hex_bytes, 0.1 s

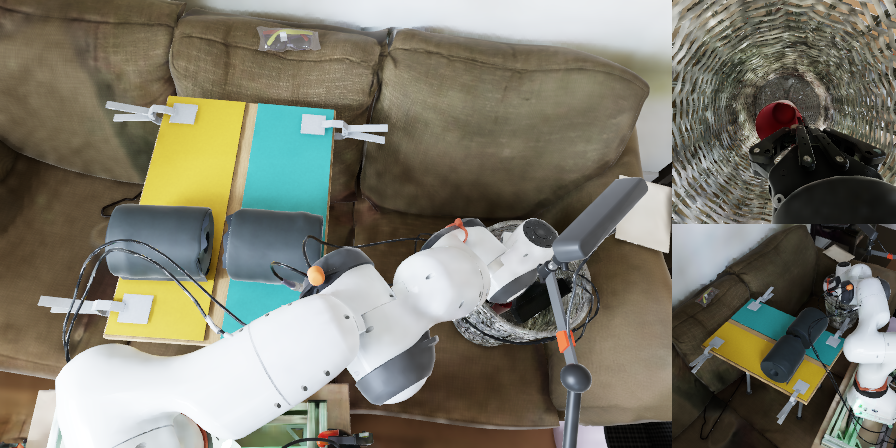R 461 1116 331, 7 99 -11, -86 1 -50, 4. Camera 1413, 6 90 43, 100 -6 0

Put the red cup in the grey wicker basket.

7FE80382A800800800FF5
